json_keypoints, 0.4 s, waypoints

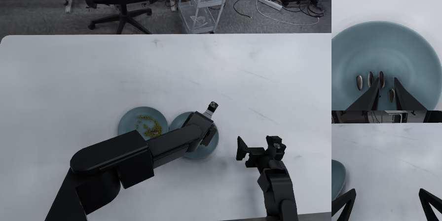R 425 -303 72, 92 -3 -38, -3 -100 0, 99. L 472 -121 25, 18 -16 -97, -62 -79 2, 22. Camera 203 55 755, 45 -8 -89, -7 -100 6
{"right": {"points": [314.3, -299.8, 117.8, 427.1, -243.7, 72.1, 423.1, -362.8, 71.8]}, "left": {"points": [449.4, -101.8, 141.6, 458.5, -138.0, 25.6, 484.6, -104.9, 25.0]}}

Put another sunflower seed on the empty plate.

{"right": {"points": [313.7, -299.2, 118.1, 426.3, -242.8, 72.3, 422.8, -361.9, 72.2]}, "left": {"points": [458.4, -54.6, 191.1, 460.2, -90.2, 75.3, 488.8, -72.9, 75.2]}}
